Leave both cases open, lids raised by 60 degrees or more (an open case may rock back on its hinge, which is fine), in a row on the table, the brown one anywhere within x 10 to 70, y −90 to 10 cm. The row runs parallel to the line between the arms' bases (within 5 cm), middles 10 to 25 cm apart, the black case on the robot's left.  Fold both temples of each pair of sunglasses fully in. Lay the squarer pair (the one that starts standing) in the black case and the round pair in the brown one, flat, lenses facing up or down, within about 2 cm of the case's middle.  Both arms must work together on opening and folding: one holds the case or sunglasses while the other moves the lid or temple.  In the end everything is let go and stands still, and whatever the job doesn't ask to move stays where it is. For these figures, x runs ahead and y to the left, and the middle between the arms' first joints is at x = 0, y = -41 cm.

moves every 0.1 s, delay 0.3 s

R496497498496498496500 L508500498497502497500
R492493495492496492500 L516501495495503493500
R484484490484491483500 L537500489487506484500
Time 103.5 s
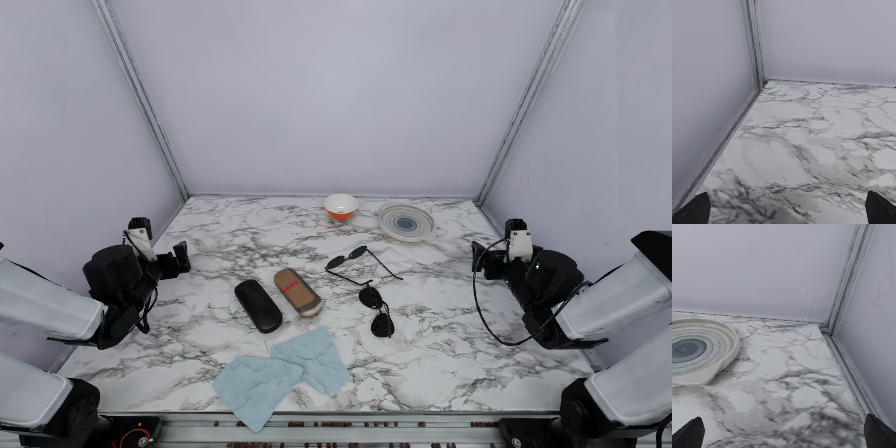C540 R603613367508510599599485494095 L394616363479520596598503521094

R478477487479486475500 L556498484481508476500
R471479486472481470493 L571501479472508472500
R468492482465478466493 L575509474464505472500
R469509478459475464492 L575523468456500477500
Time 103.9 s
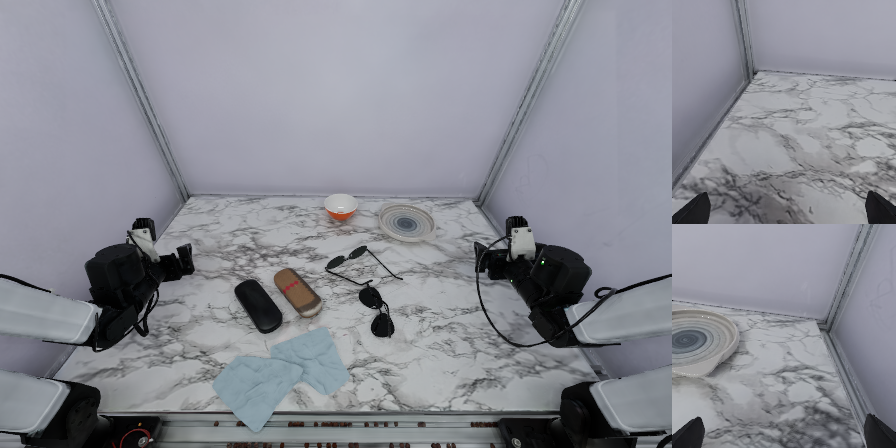C540 R603609365507515599597478497095 L401616361486526595599497515094

R469513473458473463500 L572531462452497482500
R471508470461471465495 L568528460453491489495
R471501468466469468500 L564522460456487494495
R477503471472473474500 L563516460461482500495
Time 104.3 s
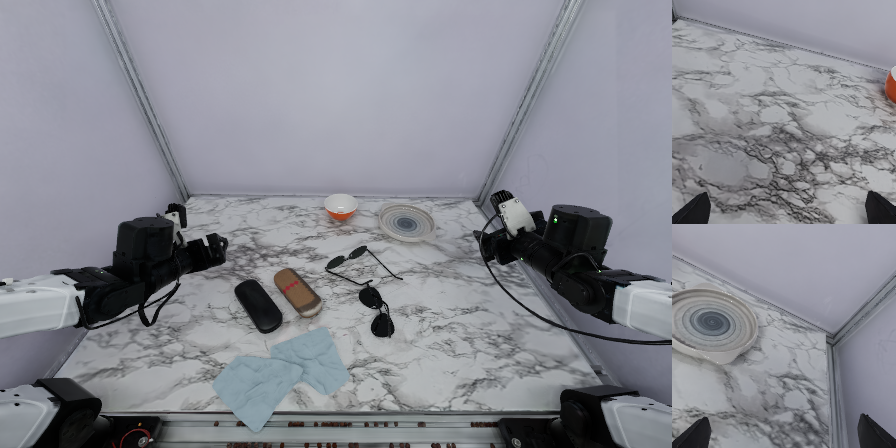C540 R594596364496535594586453521086 L429611357510550586596473505094

R483506474477478480500 L561511461466478505500
R490509479484485487500 L559508462471474511500
R493505486490491493500 L556506463476472516500
R495501492495494497500 L547503466482471519500
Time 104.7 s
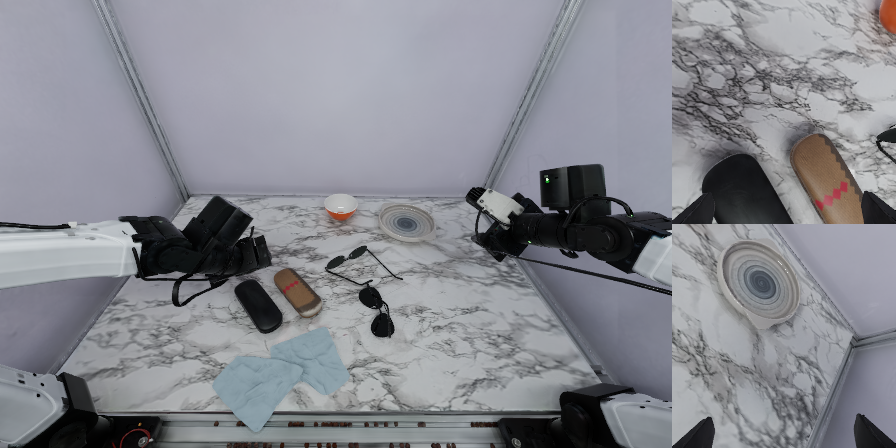C540 R587593359488561578561443555083 L456615348513579560594470519089

R494496496498496499500 L537501467487472521500
R494492500500496500500 L516499474492476520500
R494490501501497500500 L500496480495480519500
R494491502502497500500 L482495486497486516500
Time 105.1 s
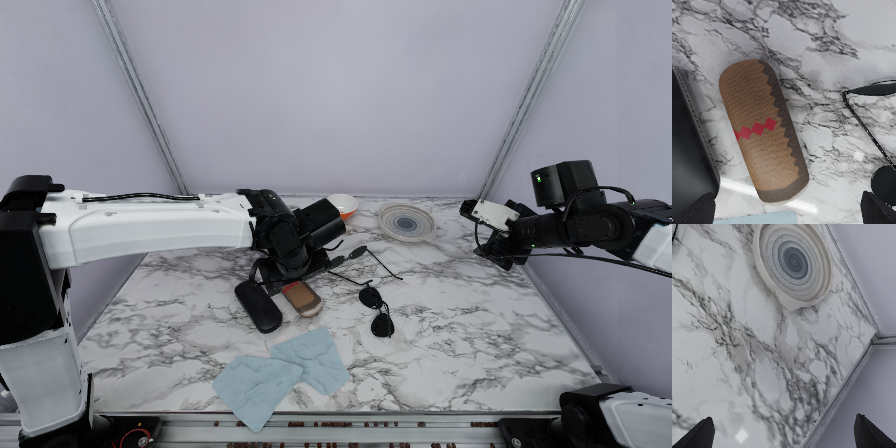C540 R586597354487571569552446566083 L484617340498591540590484540089

R496495501 L476493492499490513500
R498499500 L476493495500494510500
L482493498501496508500
L486493500502497506500
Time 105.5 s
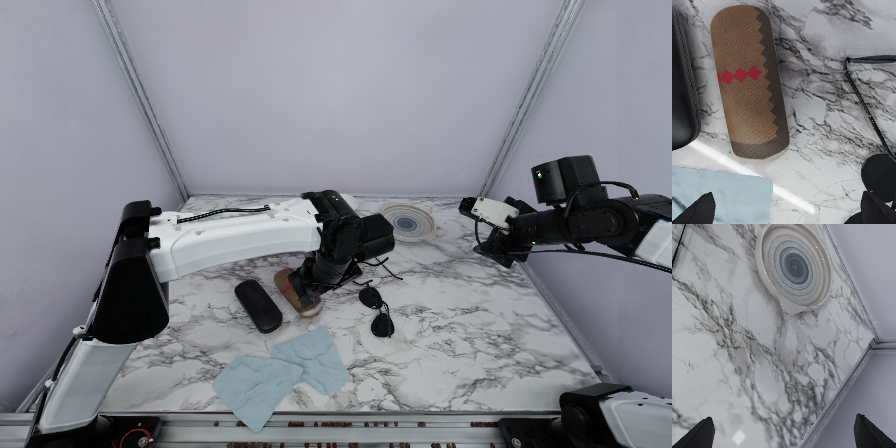C540 R585595354486571569550445567083 L493618334484593533584496554089

L488493501502498506500
L490494501502498505500
L494495501501499503500
L496499500
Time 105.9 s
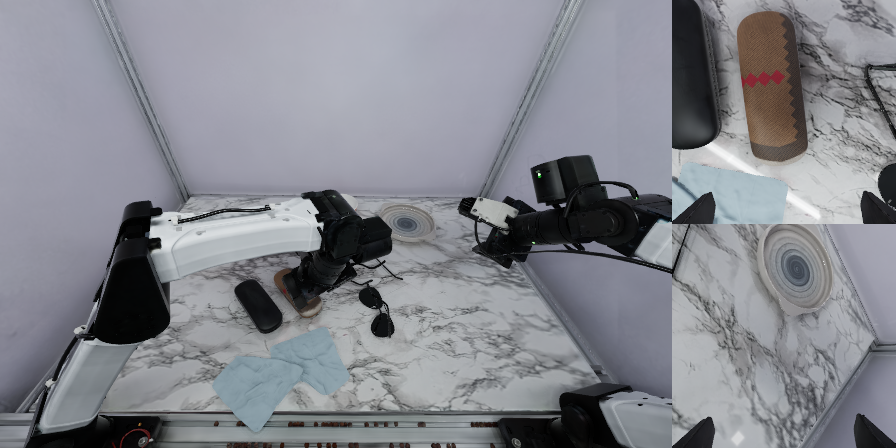C540 R584595354485571569550445567083 L490617333478592532583500556089

L498502500
L500502500
L501503500
L501502500
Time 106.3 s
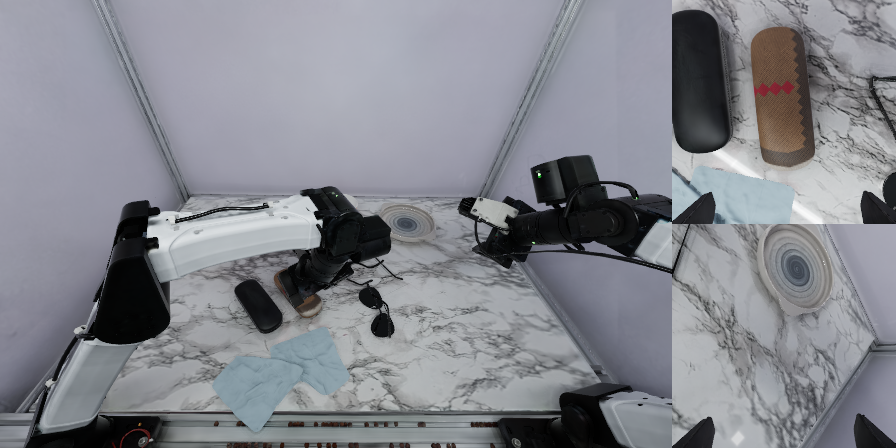C540 R584595354485571569550445567083 L488615334475591533582502558089

L501502500
L501502500
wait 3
L499508502500499500500
L497515505501497499500
L494529509502494499500
L491536512502492499500
L493527513503492497500
L496522514504493496500
L498519512503495496500
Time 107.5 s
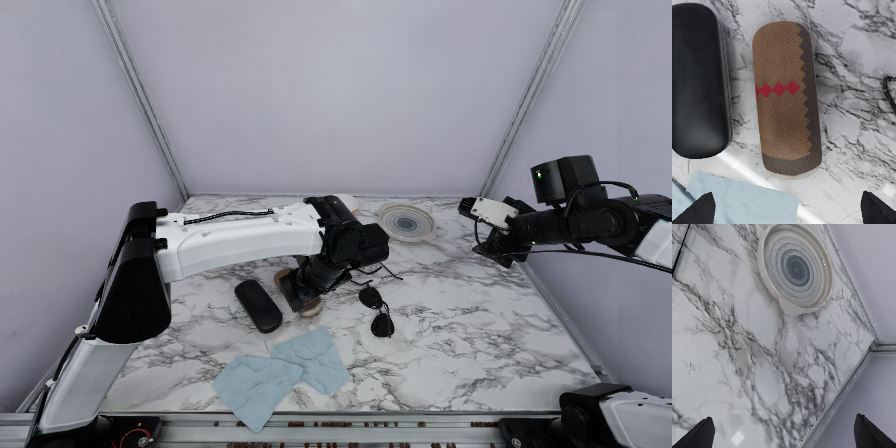C540 R584595354485571569550445567083 L487621334473591532581504559089

L498515509503497497500
L497514509502498498500
L496513508
L496512508
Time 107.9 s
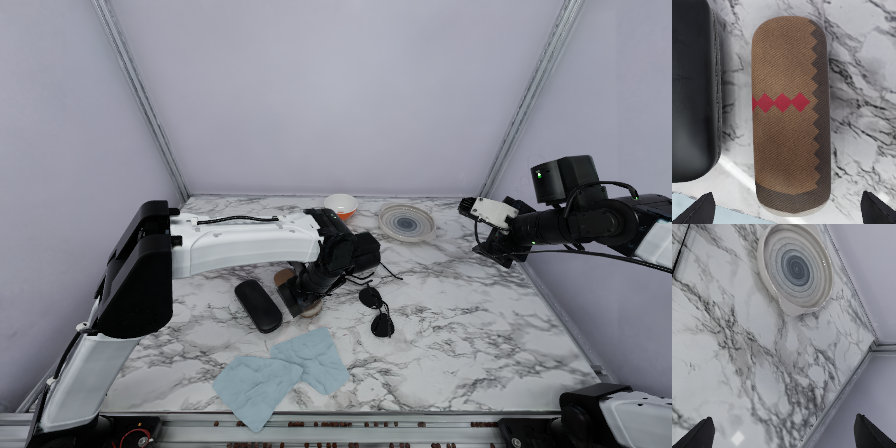C540 R584595354485571569550445567083 L485629336472591531577502564089

L495511507
L495510507
L495511506
L495511506
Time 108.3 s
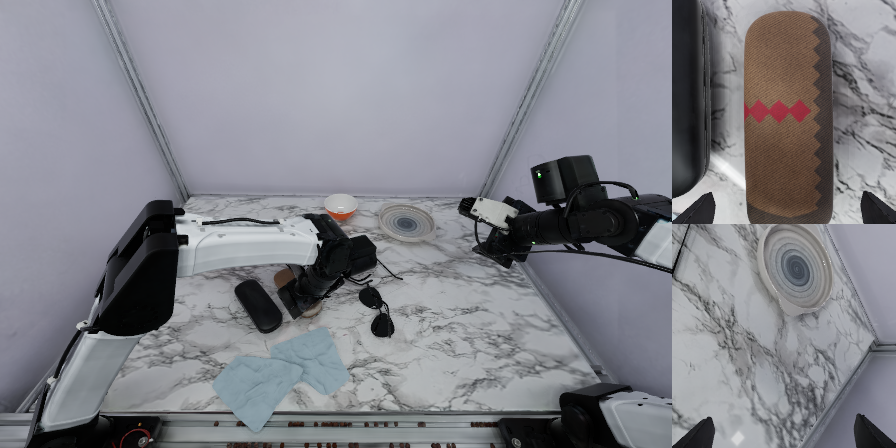C540 R584595354485571569550445567083 L484632338473591531576500565089

L495510506
L495508505
L495506503
L496504503
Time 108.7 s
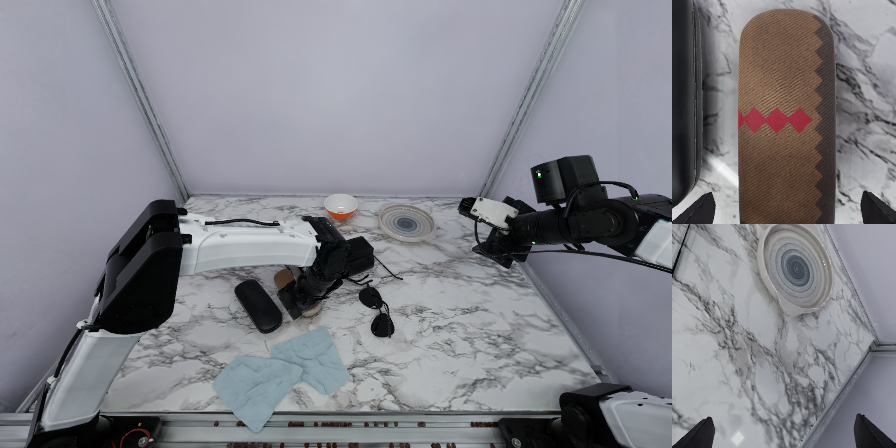C540 R584595354485571569550445567083 L484635339474591532576499566089

L496504502
L496503502
L495503502
L496503502
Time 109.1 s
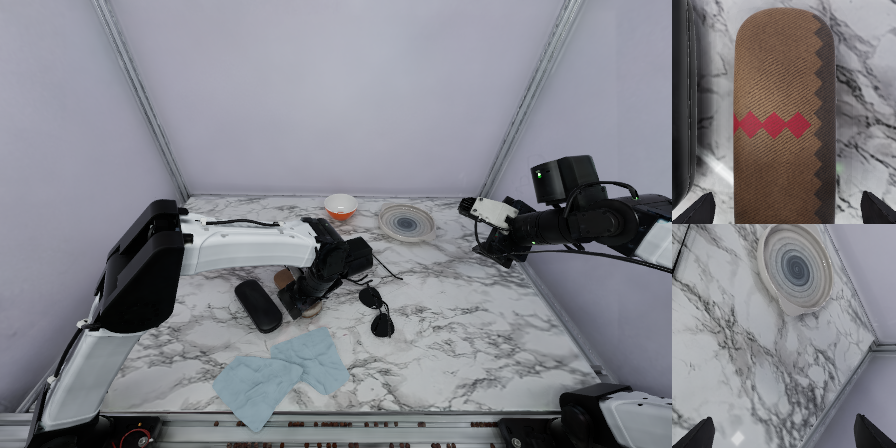C540 R584595354485571569550445567083 L484635340474591532575498566089

L497502501
hold
hold
hold
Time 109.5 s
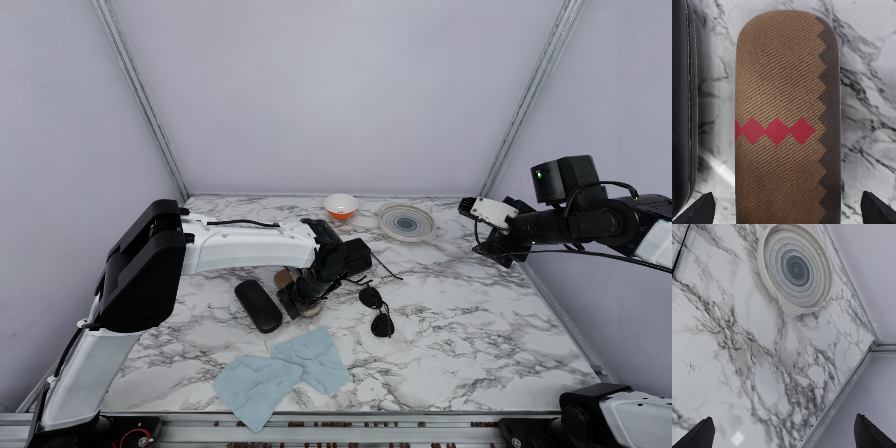C540 R584595354485571569550445567083 L483636340473591532576499565089

hold
L500500499500500500494
L500500500500500500494
L500500499500500500489
L501499500500500500489
L501499500500500500489
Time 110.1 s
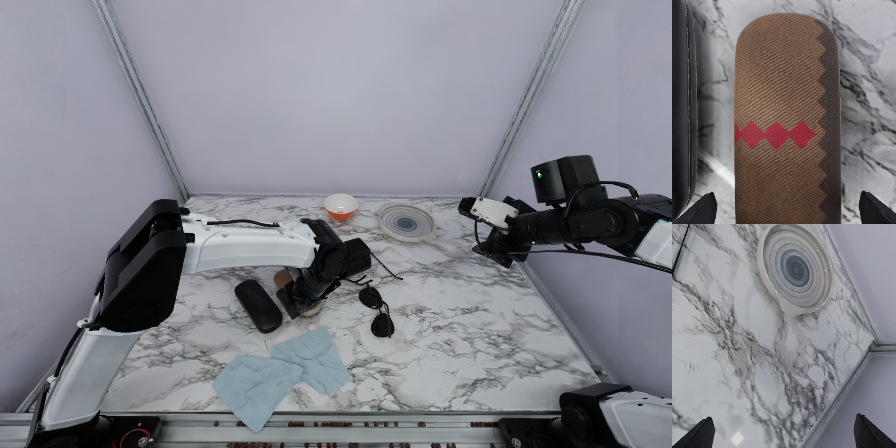C540 R584595354485571569550445567083 L482636340473591532576500565085

L501499500500500500489
L501499500500500500489
L501499500500500500489
L500499500500500500489
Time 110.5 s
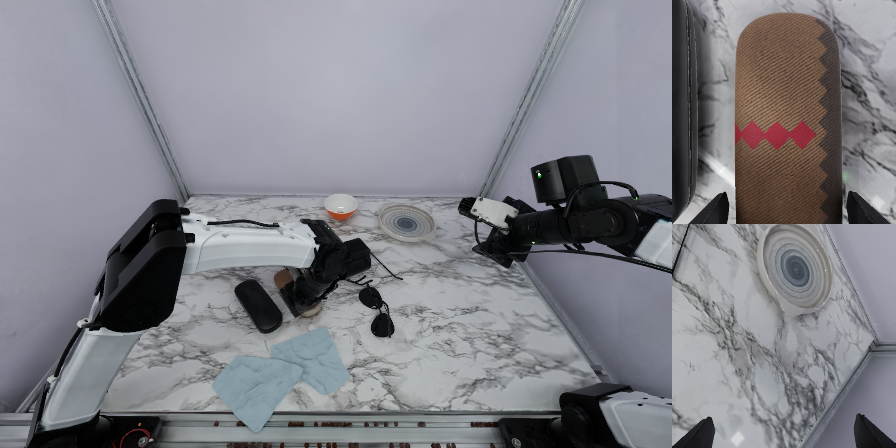C540 R584595354485571569550445567083 L482636340473591532576500565070

L500499500500500500489
L500499500500500500494
L500499500500500500494
L500499500500500500494
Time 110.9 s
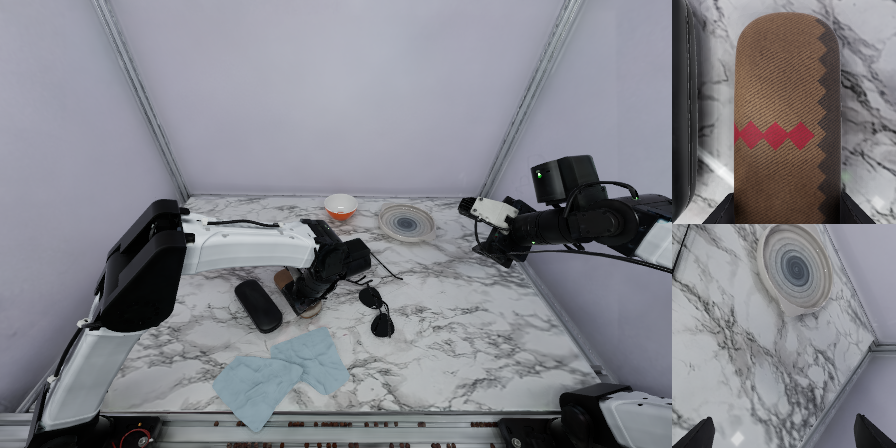C540 R584595354485571569550445567083 L482636340473591532576500565060

L500499500500500500504
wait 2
R497502499498498501500 L501489499
R493503498497496502500 L501479499500502500500
R483508495493490505500 L506469497497512499500
R474512492490484508500 L511463495494522498500
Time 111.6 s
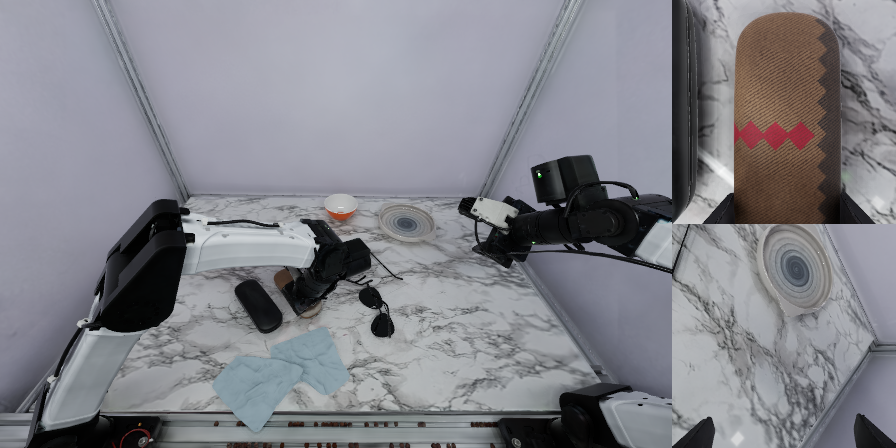C540 R584595354485571569550445567083 L482636340473591532576500565060

R464517489486477512500 L517465491491534497500
R458519486484473514500 L523464488489543494500
R455519484484471517500 L528464486490549492500
R453518483484471519500 L530467486491552490500
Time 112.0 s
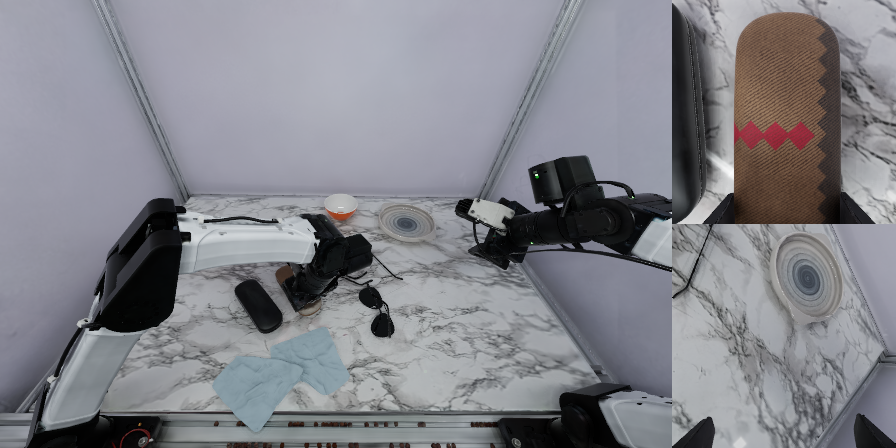C540 R581596354477572565546449573083 L483633340473591531582505557060

R453517482484471521500 L530473485494554490500
R453514481484471523500 L531477485495555490500
R453512481485472525500 L533478486498556490500
R453510480486472526500 L537476487501556488500
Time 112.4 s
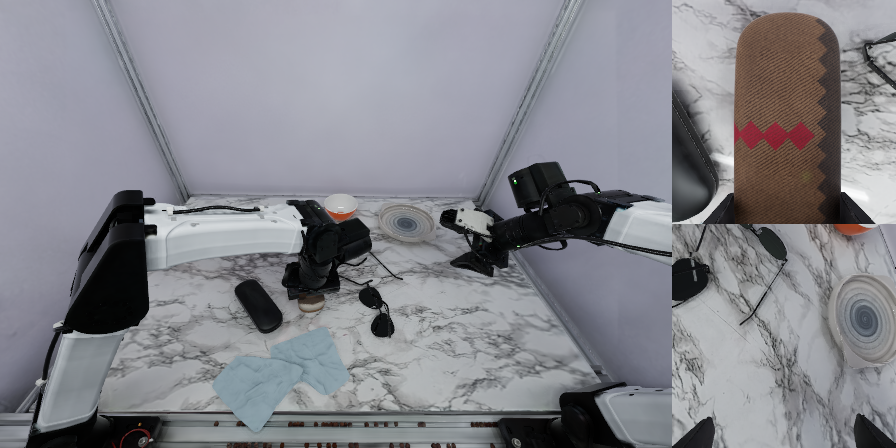C540 R569603351453576546531466589083 L487626338488595529598507518060

R454508481487474528500 L537474486504556487500
R454506483488475529500 L538472486506556486500
R457502484490477528500 L539470486509556485500
R461500485491479526500 L540469486510556484500
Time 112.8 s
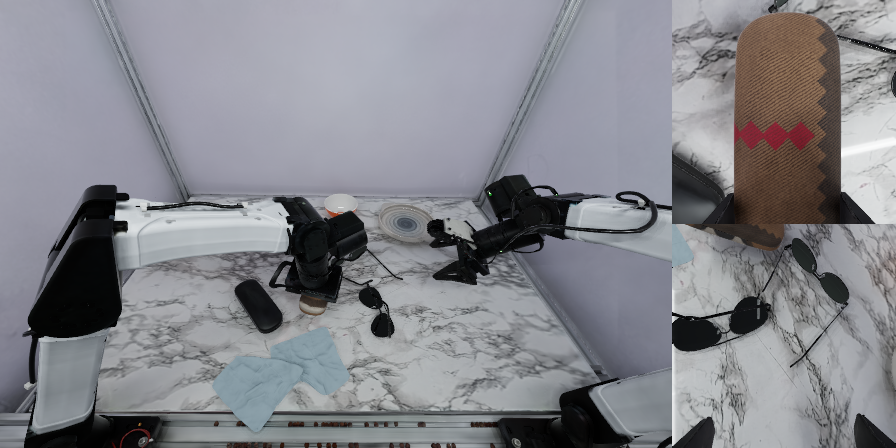C540 R557610347431570521514484598083 L492624335503597524595504470060

R471495488494484521500 L536471488510547484500
R478492491495488518500 L533472490509539485500
R486490493496492513500 L528475492507526486500
R490490494496495510500 L523476494505517487500
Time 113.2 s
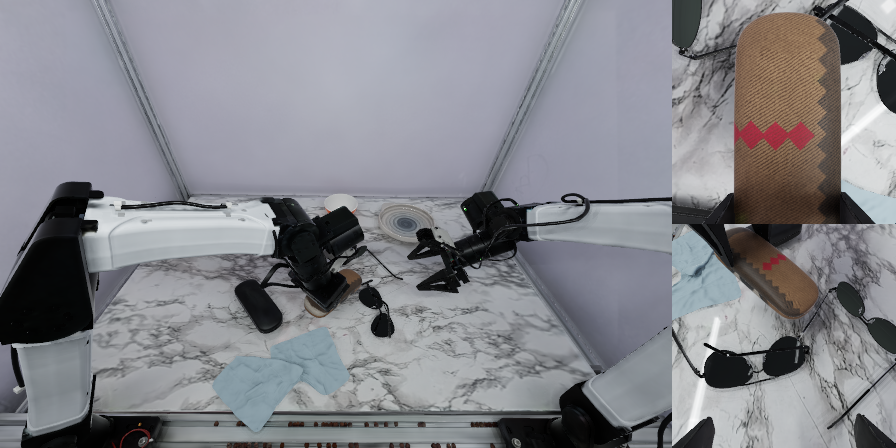C540 R547615344417555500497495600083 L497622333519596521570501429060

R494492495496496507500 L519478494504511487500
R495493495496497506500 L517477495503507488500
R496494495496497505500 L517477495502505488500
R496495494495497505500 L518476496502504488500
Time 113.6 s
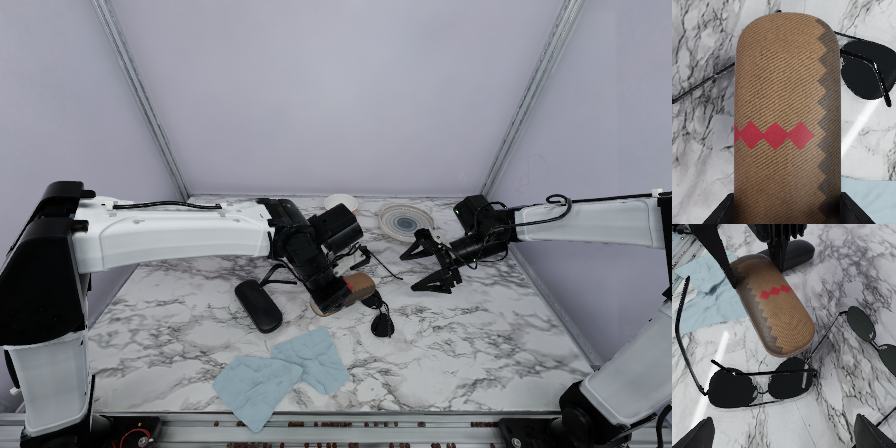C540 R544614343412548495492495600083 L501621332526594519552503415060

R497496495495498504500 L516478496502504489500
R498499495495499503500 L513484498502503491500
R499500496497499501500 L508494499501501495500
R500500497 L503502501
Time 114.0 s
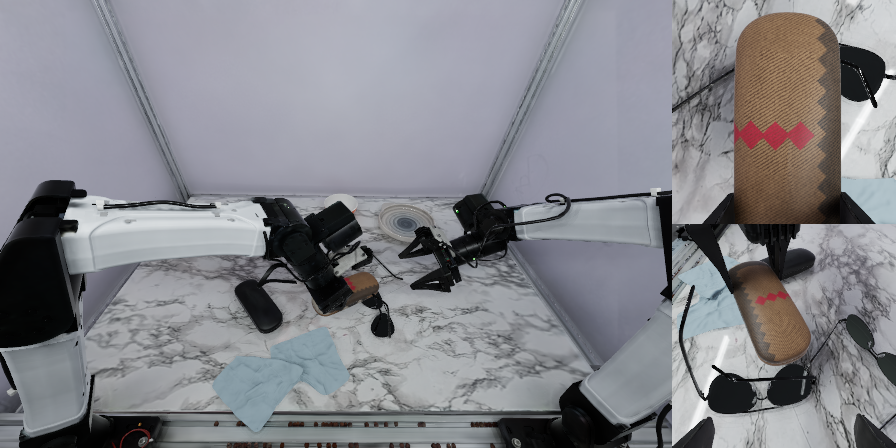C540 R543613343411545494490494599083 L503618331532593519549502413060

L500506501
L499506501
L499506500
L499506500
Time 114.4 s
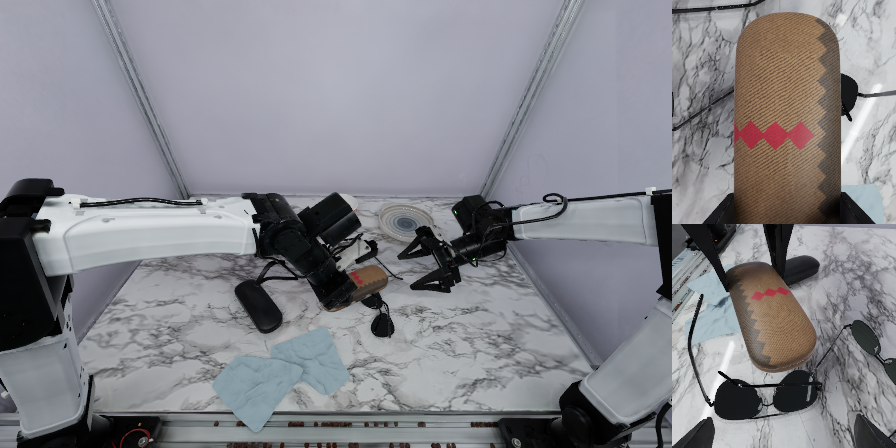C540 R542612342410543491489497599083 L505614331539590520547500412060

L499505500
L499505501
L499505501
L499504501
L499504501
L499504501
L499502500
hold
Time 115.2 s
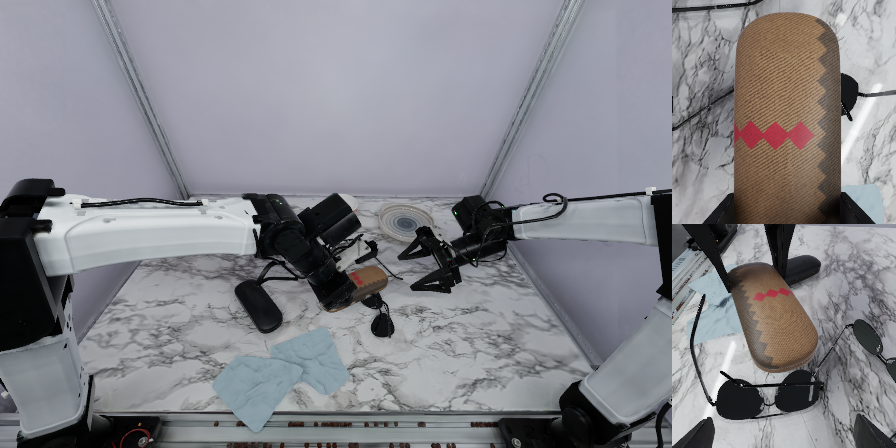C540 R542612342410543491489497599083 L505614331538590520547500412060

hold
hold
R492505499500501501500
R484508497
